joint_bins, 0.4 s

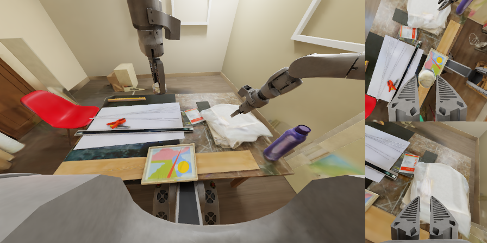R joints 45 -75 -128 -111 94 -50 -12, 426 -325 232, 43 9 -90, 47 -87 14, 35. L joints -85 16 138 -94 -94 68 -56, 295 124 503, 0 0 -100, -87 -49 0, 61. Base. Head 0 45. Camera -113 26 708, 70 0 -71, 1 -100 0

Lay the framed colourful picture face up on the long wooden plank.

128 128 128 128 128 128 128 77 157 110 138 123 95 97 176 43 128 128 128 128 128
